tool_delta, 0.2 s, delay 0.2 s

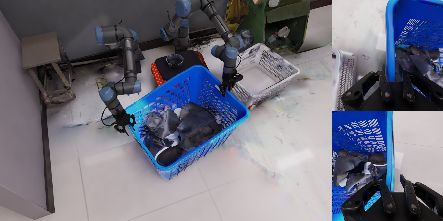R -235 1294 740, 36 88 -31, -82 14 -55, 45. L 398 1298 1035, 3 94 -35, -82 -17 -54, 44. Camera 1650, -1 82 57, 100 1 0

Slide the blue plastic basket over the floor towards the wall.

R493513499500499500499 L498514501499500500501
